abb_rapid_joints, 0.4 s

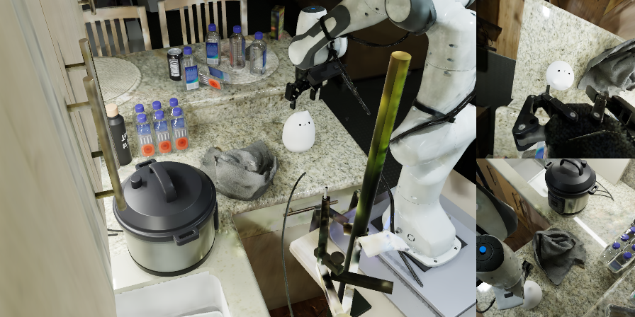R joints -2 6 2 -135 1 142 -5, 512 -1 197, 0 0 -100, -8 100 0, 88. Camera -493 853 1100, 64 -38 -66, -51 -86 -1
MoveAbsJ [-2.0,5.7,1.8,-134.9,0.9,141.8,-4.9], vmax, fine, tool0;
g_MoveTo 87.8;

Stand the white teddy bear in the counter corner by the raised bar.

MoveAbsJ [-3.1,11.0,1.7,-131.8,0.5,143.8,-6.7], vmax, fine, tool0;
